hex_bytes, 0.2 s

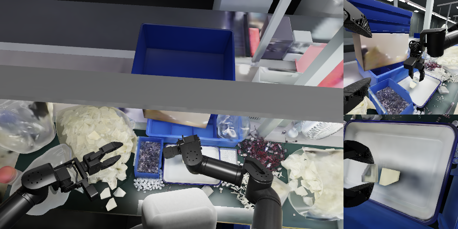R 140 1234 353, 20 98 3, -19 1 98, 46. L -189 985 317, 78 32 53, -23 94 -23, 92. Camera 1265, 1 90 44, 100 -1 0

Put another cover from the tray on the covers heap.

7E17FF7727F8801802A22800800800800800800000
